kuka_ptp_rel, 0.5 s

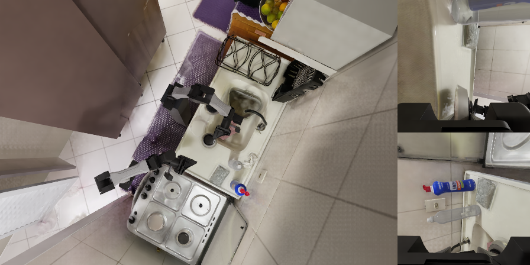R joints 51 85 55 -4 40 113, 340 -17 273, 91 8 -41, -41 -4 -91, 46. L joints 4 129 82 -35 71 -7, 383 175 129, 11 -94 -32, 2 -32 95, 25. Camera 345 42 1466, -5 9 -99, 89 46 0

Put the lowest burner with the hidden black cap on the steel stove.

R: GRIP(49.0)
L: PTP_REL {A1 0.03, A2 -0.31, A3 -0.52, A4 0.98, A5 -0.20, A6 -0.80}
L: GRIP(21.7)
